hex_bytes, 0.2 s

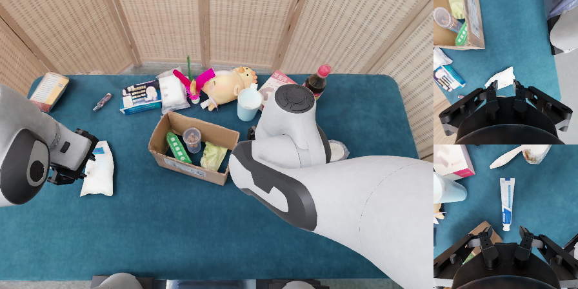R 136 726 238, -1 100 -1, 56 0 -83, 65. L -328 642 187, 1 100 0, -33 1 -94, 38. Camera 858, 1 93 36, 100 -1 0

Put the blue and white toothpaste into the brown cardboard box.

7FA8138AC8008008003AF8008008008008008008D9
